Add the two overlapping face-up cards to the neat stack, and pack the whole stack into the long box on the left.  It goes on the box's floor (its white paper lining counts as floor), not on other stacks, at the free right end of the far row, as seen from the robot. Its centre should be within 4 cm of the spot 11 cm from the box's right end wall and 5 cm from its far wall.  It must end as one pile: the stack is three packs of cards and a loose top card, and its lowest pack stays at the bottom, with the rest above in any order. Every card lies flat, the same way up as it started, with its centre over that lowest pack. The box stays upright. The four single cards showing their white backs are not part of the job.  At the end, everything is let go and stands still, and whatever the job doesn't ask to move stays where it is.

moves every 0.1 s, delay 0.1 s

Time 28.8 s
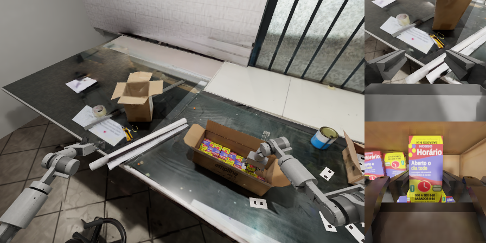C546 R605741382518594528586499448050e611636289 L378701399501568573600500500074e376642259 E500547

R500503500
R500504500
R500504500
R500503500
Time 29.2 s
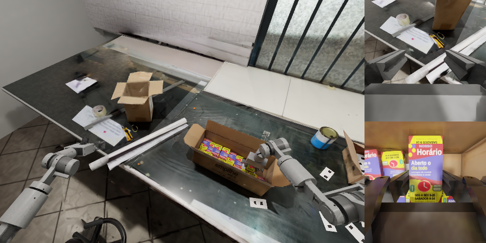C546 R606743382518594528586499448050e611636289 L378701399501568573600500500074e376642259 E500547

R500503500
R501503500
R500503500
R500504499
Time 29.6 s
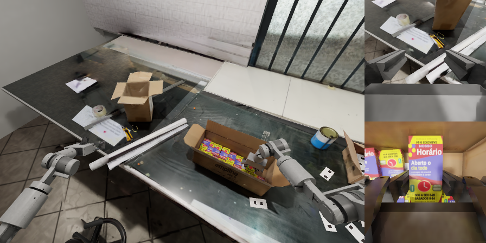C546 R606745382518594528586499448050e610636290 L378701399501568573600500500074e376642259 E500547

R501503500
R500502500
R500503499
R500503499
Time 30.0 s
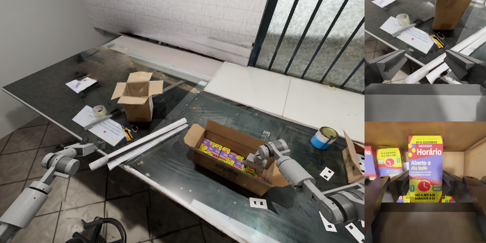C546 R606746382518594528586499448050e610636290 L378701399501568573600500500074e376642259 E500547

R500503500
hold
hold
hold
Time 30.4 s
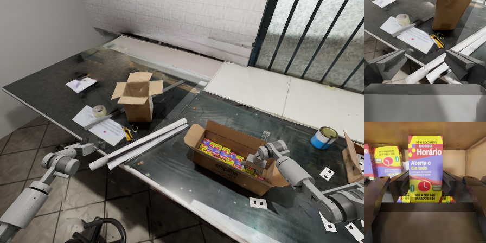C546 R606747382518594528586499448050e610635290 L378701399501568573600500500074e376642259 E500547

hold
R500499500500500501514
R500499500500500501514
R501501499500500500511
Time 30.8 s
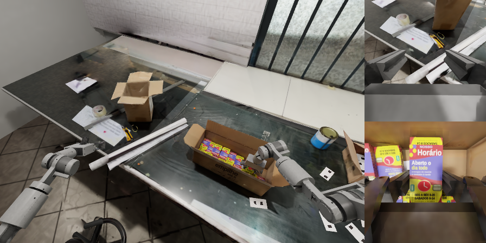C546 R605747382517594528586500449055e610635290 L378701399501568573600500500074e376642259 E500547

hold
hold
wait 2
R500493500
R500488499
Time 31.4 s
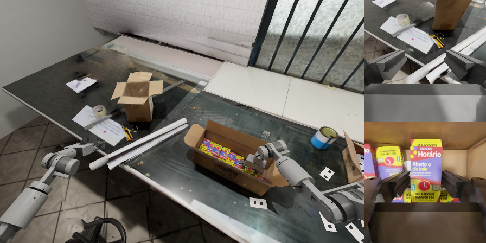C546 R605746383517594528586500449061e610635290 L378701399501568573600500500074e376642259 E500547

R500492499
R500493498500500500513
R499488498500500500513
R499486498500500500510
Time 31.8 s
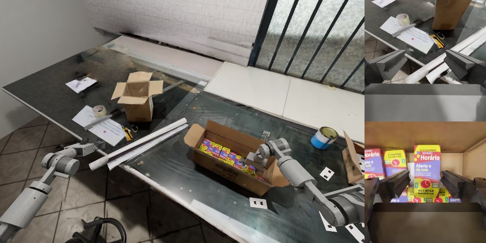C546 R604742382517594529586500449067e611636288 L378701399501568573600500500074e376642259 E500547

R500489498
R500495499
hold
hold
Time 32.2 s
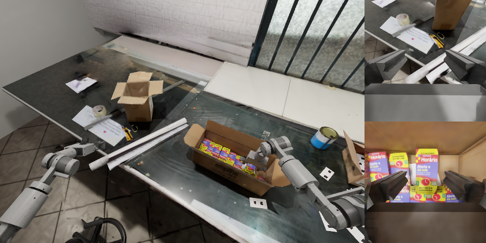C546 R604738382517594529586500449073e611637287 L378701399501568573600500500074e376642259 E500547

hold
R500496500e500500500
R498486501e501500500
R496473501e501500499
R494462500e502500498
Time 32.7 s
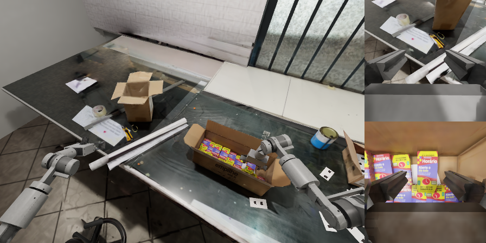C546 R603734382517594529586500449073e612637287 L378701399501568573600500500074e376642259 E500547

R493454496e503500498
R492449492e503501497
R493448487e503501497
R494450483e504501497
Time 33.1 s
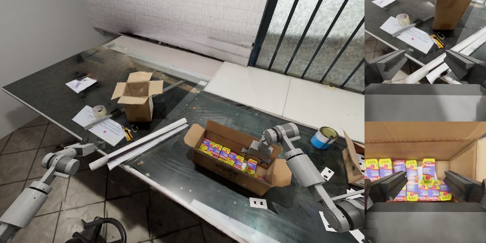C546 R600713380517594529586500448073e613637285 L378701399501568573600500500074e376642259 E500547

R495455481e503501497
R496462481e503500498
R497472483e502500498
R499484489e501500499
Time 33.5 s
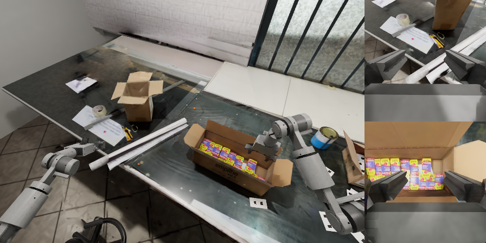C546 R598695372517594529586500449073e614638284 L378701399501568573600500500074e376642259 E500547

R500494496e500500500
hold
hold
hold
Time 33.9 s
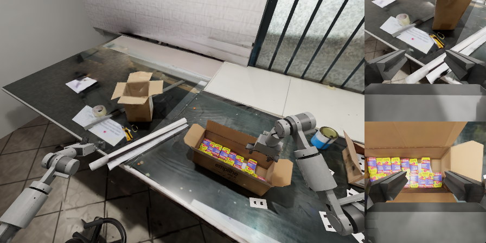C546 R598692371517594529586500449073e615638284 L378701399501568573600500500074e376642259 E500547

hold
hold
hold
hold
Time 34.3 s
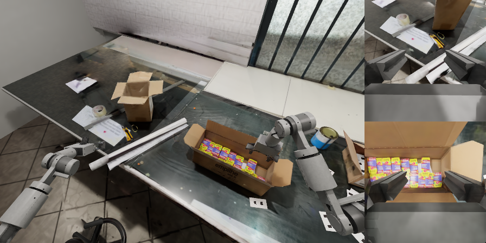C546 R598692371517594529586500449073e615638284 L378701399501568573600500500074e376642259 E500547

hold
hold
hold
hold
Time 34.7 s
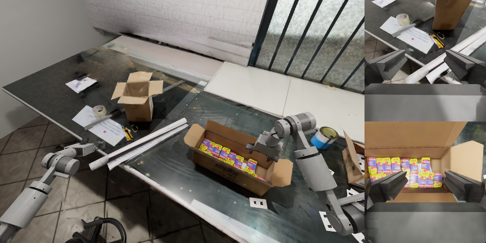C546 R598692371517594529586500449073e615638284 L378701399501568573600500500074e376642259 E500547

hold
hold
hold
hold
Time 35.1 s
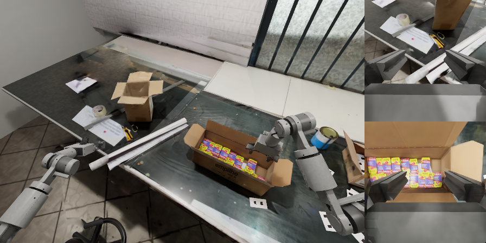C546 R598692371517594529586500449073e615638284 L378701399501568573600500500074e376642259 E500547

done
